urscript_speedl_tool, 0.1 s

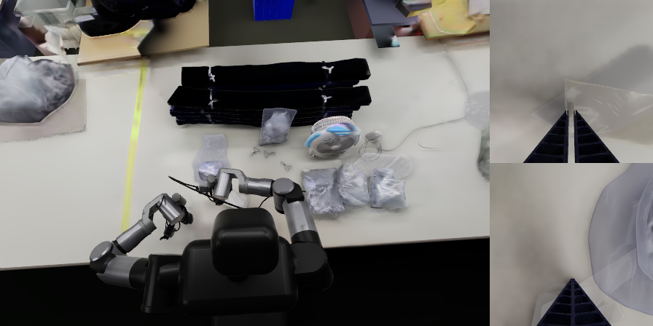R -143 1279 325, -23 97 6, 8 -4 100, 0. L -307 1274 214, 0 100 0, -88 0 47, 8. Camera 1292, -1 93 37, 100 1 0

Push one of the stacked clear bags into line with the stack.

speedl(in_tool([0.010, -0.002, -0.062, 0.00, 0.00, 0.00]), a=5) # right
rq_move(255) # right
speedl(in_tool([0.000, 0.000, 0.000, 0.00, 0.00, 0.00]), a=5) # left
rq_move(255) # left
